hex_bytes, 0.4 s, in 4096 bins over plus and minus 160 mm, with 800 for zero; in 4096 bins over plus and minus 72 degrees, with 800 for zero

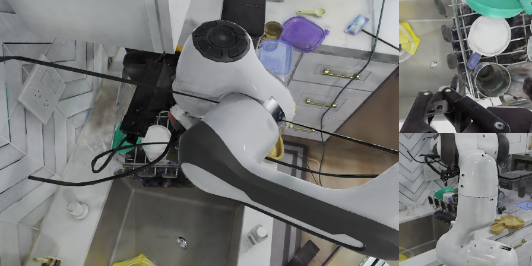R -46 574 281, -22 97 10, 25 -4 97, 87. Camera 814, 0 89 45, 100 -1 0

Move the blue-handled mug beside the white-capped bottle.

93180DA537FF7D57C600E
